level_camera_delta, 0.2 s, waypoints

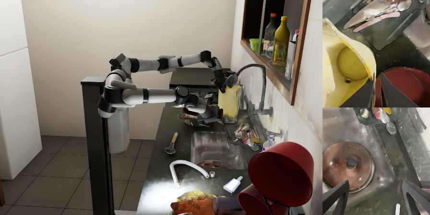R 259 584 1383, 55 74 39, 81 -36 -46, 70. L 382 574 1865, 27 91 -32, -74 -2 -67, 8. Base. Camera 785, 0 34 94, 100 0 0

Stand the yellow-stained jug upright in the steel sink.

R500500500500500500501 L501486502499499503492 B500500500
